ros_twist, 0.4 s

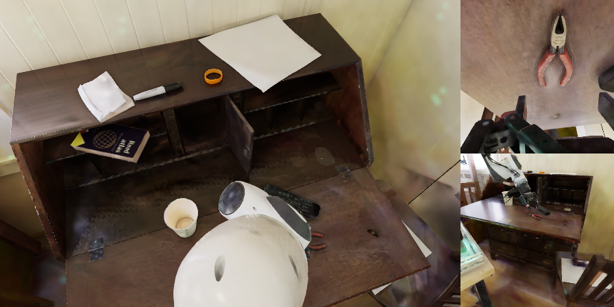R 486 -95 51, 14 -58 -80, 98 21 2, 78. Camera 197 69 837, 55 9 -83, 15 -99 0

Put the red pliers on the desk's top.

twist: {linear: {x: 0.000, y: 0.000, z: 0.000}, angular: {x: 0.00, y: 0.00, z: 0.00}}
gripper: {position: 0.077}
